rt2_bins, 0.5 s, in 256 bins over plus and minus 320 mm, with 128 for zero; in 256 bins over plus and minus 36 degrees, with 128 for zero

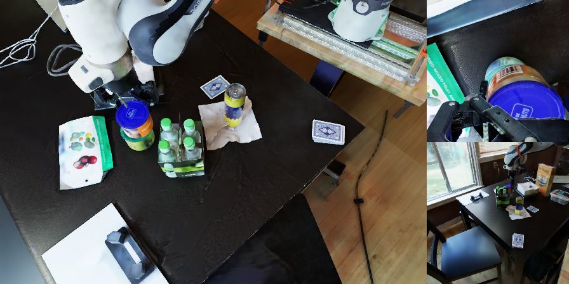R 679 -344 115, -2 1 -100, -58 82 1, 80. Camera 892 80 731, -37 -28 -89, -60 80 0

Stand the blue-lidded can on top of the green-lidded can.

0 128 128 128 128 128 128 139
